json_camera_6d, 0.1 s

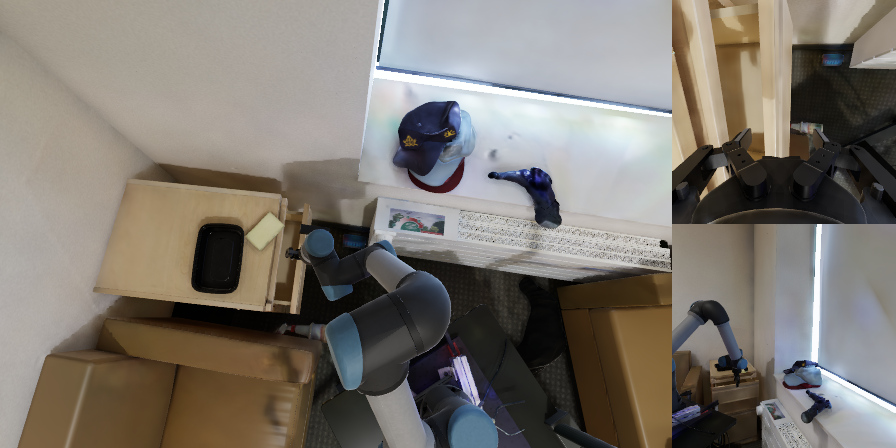R -101 118 1294, -20 24 95, 97 15 17, 85. Camera 1226, 0 -24 -97
{"arm": {"position": [-0.101, 0.118, 1.294], "rotation": [0.097, -0.960, 0.261, 0.974, 0.146, 0.172], "gripper": 0.085}}

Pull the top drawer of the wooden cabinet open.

{"arm": {"position": [-0.106, 0.120, 1.320], "rotation": [0.107, -0.965, 0.240, 0.979, 0.145, 0.146], "gripper": 0.085}}
